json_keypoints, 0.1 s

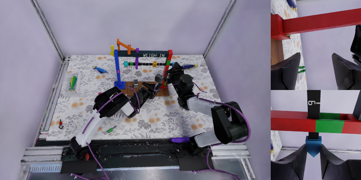R 424 -224 244, 97 22 -2, 1 4 100, 25. L 371 -142 106, 78 -62 9, -14 -3 99, 60. Camera -199 42 899, 57 -4 -82, -3 -100 2
{"right": {"points": [306.9, -251.1, 245.9, 423.6, -225.1, 221.1, 424.0, -223.4, 266.3]}, "left": {"points": [277.6, -68.1, 95.0, 365.8, -143.2, 145.7, 376.9, -141.1, 67.0]}}

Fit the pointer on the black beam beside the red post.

{"right": {"points": [308.4, -253.1, 247.3, 425.1, -226.4, 234.8, 425.4, -225.6, 254.7]}, "left": {"points": [277.6, -68.1, 95.0, 365.7, -143.3, 145.7, 377.0, -141.1, 66.9]}}
